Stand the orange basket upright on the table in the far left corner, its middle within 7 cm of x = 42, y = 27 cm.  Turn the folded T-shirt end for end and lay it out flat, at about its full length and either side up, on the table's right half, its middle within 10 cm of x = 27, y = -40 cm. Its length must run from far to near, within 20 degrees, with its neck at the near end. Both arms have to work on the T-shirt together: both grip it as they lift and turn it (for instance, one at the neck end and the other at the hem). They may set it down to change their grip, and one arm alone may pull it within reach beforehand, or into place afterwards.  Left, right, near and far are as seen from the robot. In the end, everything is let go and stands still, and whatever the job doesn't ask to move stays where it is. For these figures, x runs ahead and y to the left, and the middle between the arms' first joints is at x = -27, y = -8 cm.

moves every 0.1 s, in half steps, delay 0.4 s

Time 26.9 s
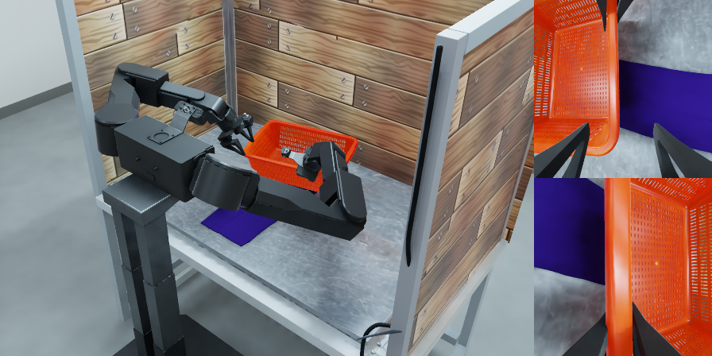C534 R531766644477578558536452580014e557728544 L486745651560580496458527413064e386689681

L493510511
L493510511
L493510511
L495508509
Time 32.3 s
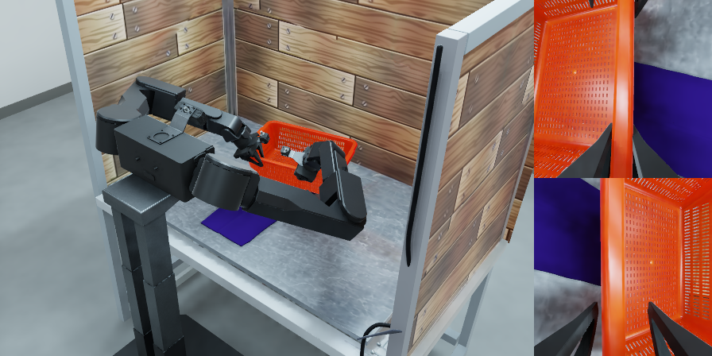C534 R530765644477577559537450579049e557728544 L497764655559581498463525411015e399702682

R509478482
R515454464
R523434455
R518452475
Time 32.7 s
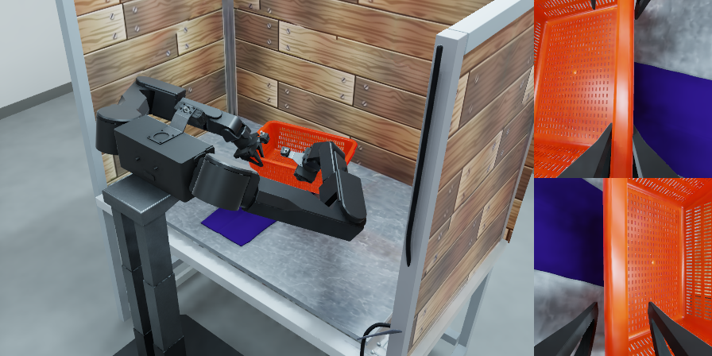C534 R530766644477577559537451579049e557728543 L497764655559581498463525411015e399702682

R516444482504492492500
R511438473501484492500
R518440475502490493500
R521458485501484486500 L489498515500484500490
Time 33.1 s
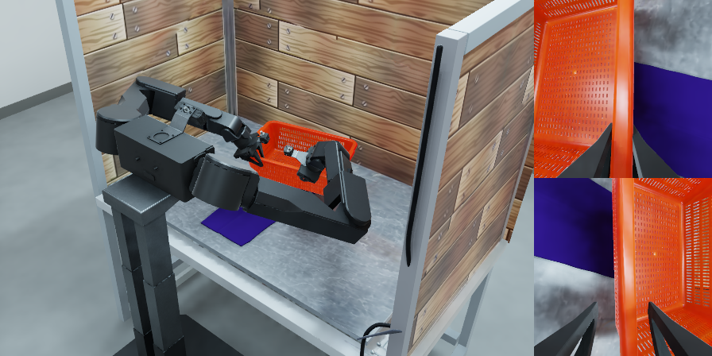C534 R533760637478578558538452579049e559725538 L497764655559581498463525411015e399702682

R511476491497470481500 L479498528503468500490
R509476505499470480500 L472498523500466500490
R509472514502470483500 L464502509497470500490
R498480520500468484500e507446533 L466498515499468498490
